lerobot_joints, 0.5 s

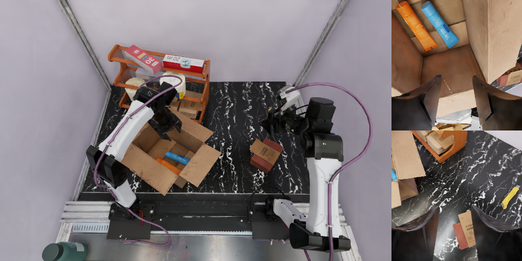R joints -6 59 82 -54 -36 -20, 263 -236 353, 74 52 -42, 58 -82 0, 44. L joints -29 100 107 -88 0 -71, 274 119 227, 15 -7 -99, 66 -73 15, 48. Camera -159 2 975, 51 3 -86, 1 -100 -2
{"right_j1.pos": -5.5, "right_j2.pos": 59.4, "right_j3.pos": 81.6, "right_j4.pos": -54.2, "right_j5.pos": -36.3, "right_j6.pos": -19.8, "right_grip.pos": 50, "left_j1.pos": -29.1, "left_j2.pos": 100.0, "left_j3.pos": 107.2, "left_j4.pos": -87.9, "left_j5.pos": -0.5, "left_j6.pos": -71.3, "left_grip.pos": 54}

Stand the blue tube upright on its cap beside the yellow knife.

{"right_j1.pos": -5.5, "right_j2.pos": 59.4, "right_j3.pos": 81.6, "right_j4.pos": -54.2, "right_j5.pos": -36.3, "right_j6.pos": -19.8, "right_grip.pos": 49, "left_j1.pos": -33.9, "left_j2.pos": 100.0, "left_j3.pos": 106.2, "left_j4.pos": -88.4, "left_j5.pos": -1.3, "left_j6.pos": -83.8, "left_grip.pos": 56}
